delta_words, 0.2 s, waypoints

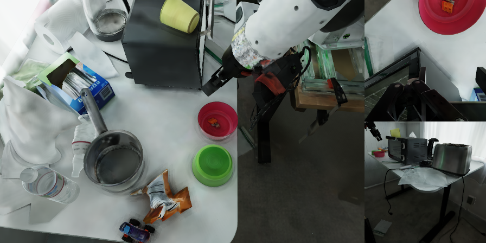R 75 493 374, -31 92 25, -67 -2 -74, 68. Camera 663, -1 88 47, 100 2 0

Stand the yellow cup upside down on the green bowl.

R up 55 away 62 tipaway 7 ccw 4 tipleft 8 open 20
